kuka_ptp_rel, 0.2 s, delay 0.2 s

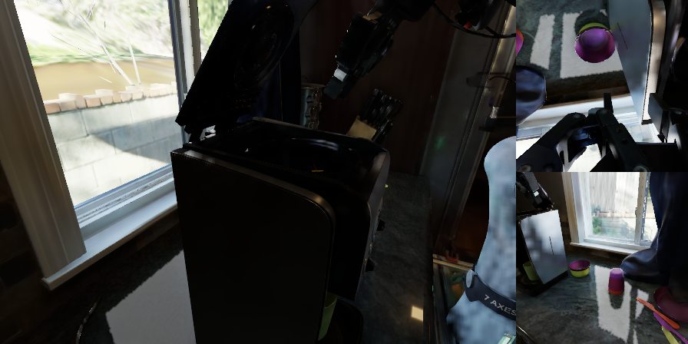R joints 14 -64 6 -149 -1 114 26, 320 105 398, 47 5 -88, 13 98 12, 40. Camera 240 538 446, 41 -83 -39, -90 -44 0

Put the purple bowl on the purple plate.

PTP_REL {A1 -0.40, A2 2.19, A3 -1.99, A4 -0.73, A5 0.17, A6 1.35, A7 -0.81}
